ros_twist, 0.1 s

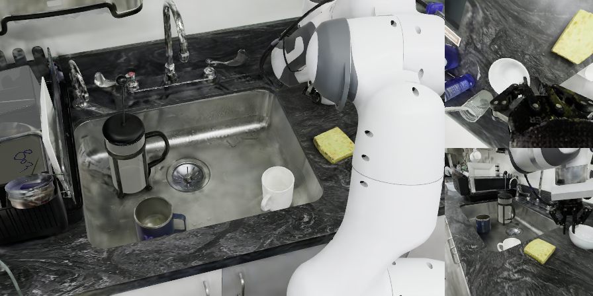R 638 -210 47, 14 -18 -97, -62 75 -22, 27. Camera -284 312 1001, 64 -19 -75, -27 -96 1

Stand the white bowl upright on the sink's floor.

twist: {linear: {x: -0.002, y: -0.001, z: -0.003}, angular: {x: 0.00, y: 0.00, z: 0.00}}
gripper: {position: 0.000}
